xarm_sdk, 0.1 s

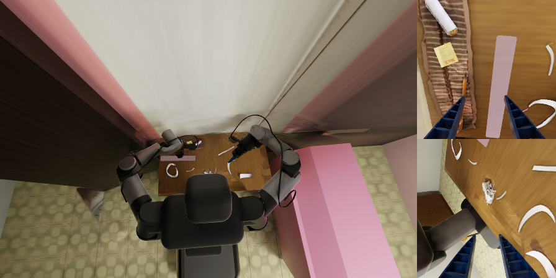R 292 -191 174, -40 58 -71, 42 -58 -70, 34. L 399 141 82, 4 -8 -100, -100 -5 -3, 56. Camera 62 -34 1324, 32 -2 -95, -6 -100 0
right.set_servo_cartesian([291.5, -191.2, 173.9, -135.4, -0.5, 35.3])
right.set_gripper_position(286)
left.set_servo_cartesian([398.5, 141.1, 81.9, -178.0, -4.9, -87.1])
left.set_gripper_position(474)

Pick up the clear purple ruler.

right.set_servo_cartesian([291.4, -191.2, 173.9, -135.5, -0.5, 35.4])
right.set_gripper_position(292)
left.set_servo_cartesian([386.7, 148.8, 80.3, -178.7, -2.8, -89.6])
left.set_gripper_position(484)
